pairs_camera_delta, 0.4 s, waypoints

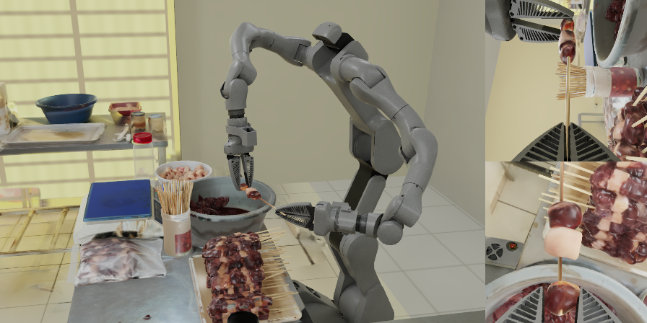R 2 84 1741, 9 98 17, -87 16 -46, 33. L 116 155 1558, -94 -11 33, 1 94 34, 2. Camera 905, 0 -94 -34

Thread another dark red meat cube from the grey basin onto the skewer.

R: position x=+6 y=+3 z=-6 rotation rx=+0.2 ry=+0.3 rz=-0.3 grip=-2 | L: position x=+0 y=+0 z=+0 grip=-2
